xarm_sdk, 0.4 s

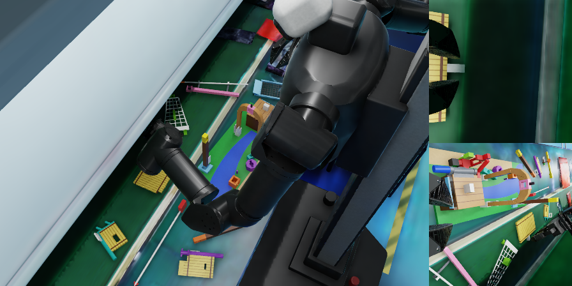R 234 -318 190, 25 78 -57, 95 -31 0, 22. L 503 165 40, 49 0 -87, 3 -100 1, 28. Camera -68 731 1265, 26 -50 -83, -89 -46 0
right.set_servo_cartesian([233.9, -317.7, 189.6, 179.9, -55.0, 72.3])
right.set_gripper_position(204)
left.set_servo_cartesian([502.9, 165.0, 39.6, 179.3, -29.1, 2.0])
left.set_gripper_position(257)

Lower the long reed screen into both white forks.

right.set_servo_cartesian([234.0, -317.7, 189.8, 179.9, -54.9, 72.3])
right.set_gripper_position(202)
left.set_servo_cartesian([508.5, 166.3, 24.6, 179.7, -20.6, 2.1])
left.set_gripper_position(264)
